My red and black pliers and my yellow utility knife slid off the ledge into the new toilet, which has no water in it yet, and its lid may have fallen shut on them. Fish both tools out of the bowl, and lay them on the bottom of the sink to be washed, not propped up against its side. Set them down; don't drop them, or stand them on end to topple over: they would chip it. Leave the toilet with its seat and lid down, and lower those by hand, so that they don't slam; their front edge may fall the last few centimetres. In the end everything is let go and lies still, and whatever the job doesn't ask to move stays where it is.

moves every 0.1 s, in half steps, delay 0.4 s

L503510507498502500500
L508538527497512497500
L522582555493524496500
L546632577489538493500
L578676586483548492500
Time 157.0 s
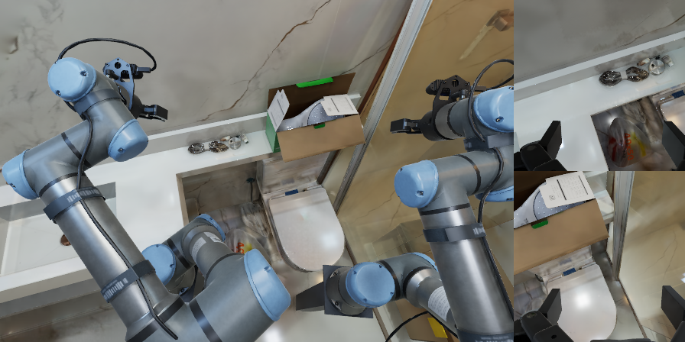C561 R609656363505586550600499491087 L426662376506589546600497494087

L611716578480556491500
L648748554477562493500
L607668523484542496500
L625678495484544496500
L645696462482550496500
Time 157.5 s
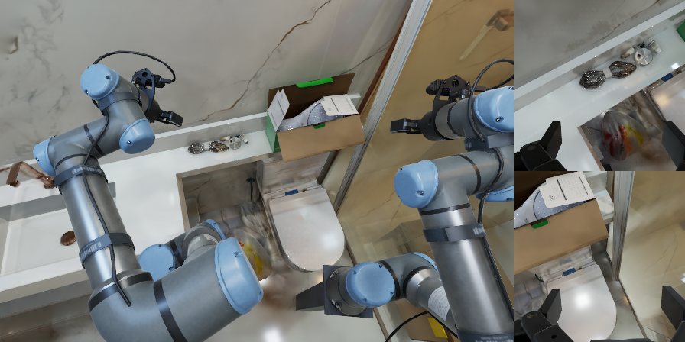C561 R609656363505586550600499491087 L435687390519591536595491470087

L631680459484544496500
L628670430484544496500
L629672397484546496500
L618654403484542496500
L597630387486538499500
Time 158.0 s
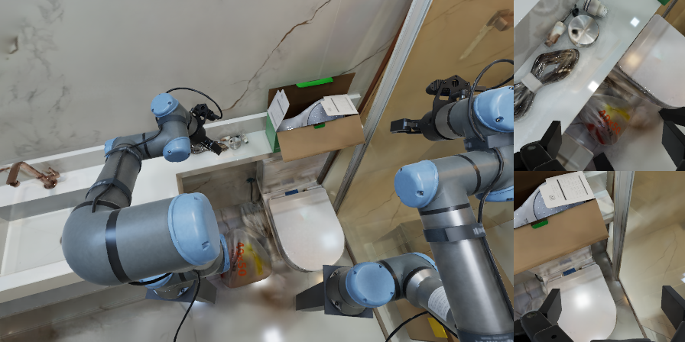C561 R609656363505586550600499491087 L466733391533594511576481438087

L583618376486538499500
L599646332482548498500
L565604365488536499500
L537562412492522500500
L514526460496510501500
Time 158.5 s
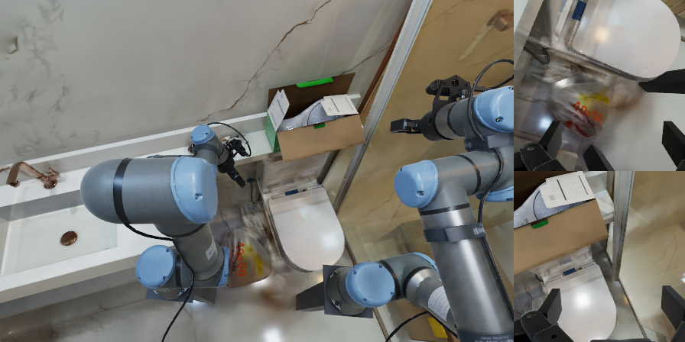C561 R609656363505586550600499491087 L490765371535593491553472420087

L502506490
hold
hold
hold
L501502502
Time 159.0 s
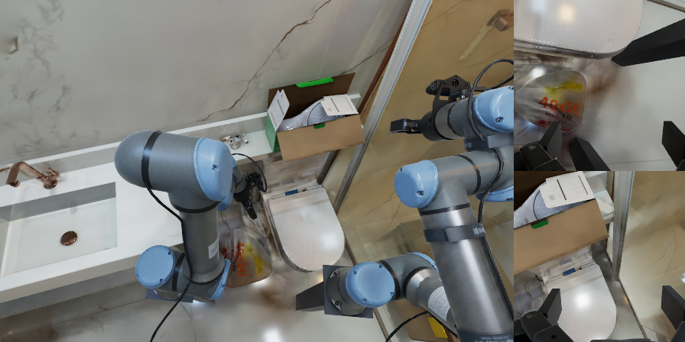C561 R609656363505586550600499491087 L501783349532592476535465413087

L506510508504502501500
L514522518508508500500
L522536528514512501500
L530548538516516502500
L537560542520520503500
L547570544522524503500
L556580540526526502500
L565590538528526503500
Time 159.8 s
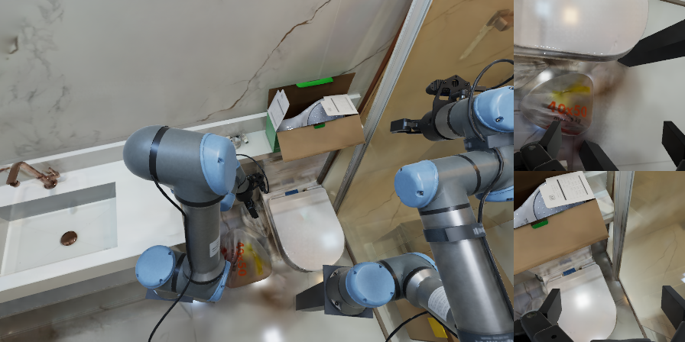C561 R609656363505586550600499491087 L504787352530593480531470410087

L571600529529528501500
L577608522531530501500
L578614508533532500500
L579618494535532498500
L577620477533530498500
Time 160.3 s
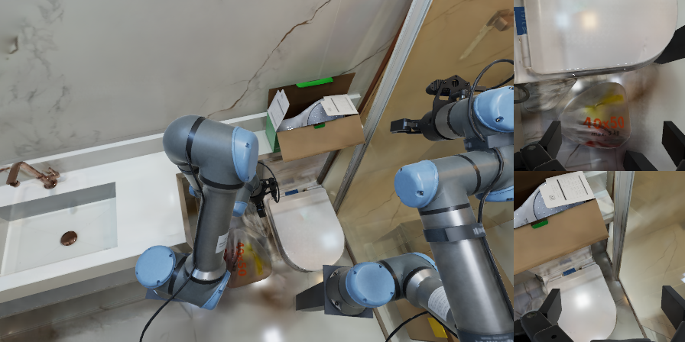C561 R609656363505586550600499491087 L516804362526596493514489402087

L573616462534530496500
L564614447534530496500
L552608436532528493500
L540602425530526493500
L528592416529524492500
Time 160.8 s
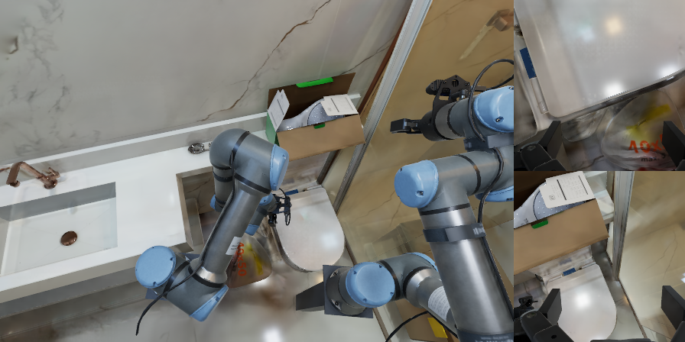C561 R609656363505586550600499491087 L535832361528595514488518402087

L517584412529524492500
L505574411527522492500
L496562415523520491500
L488552419520516492500
L486540431516514494500
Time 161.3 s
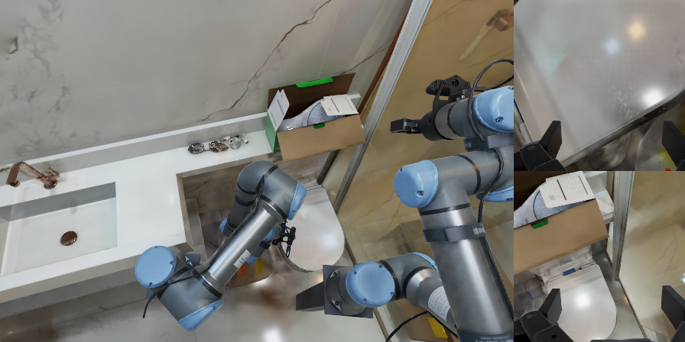C561 R609656363505586550600499491087 L543852347537588529472540413087

L483532441514510495500
L485522457509508496500
L490514471507504497500
L495506488
L499502496
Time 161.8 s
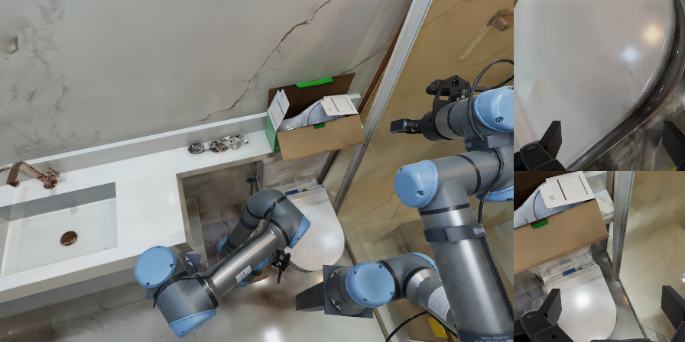C561 R609656363505586550600499491087 L542865329546580537464555425087

hold
hold
hold
L508504502505504495500
L524512504522512485500
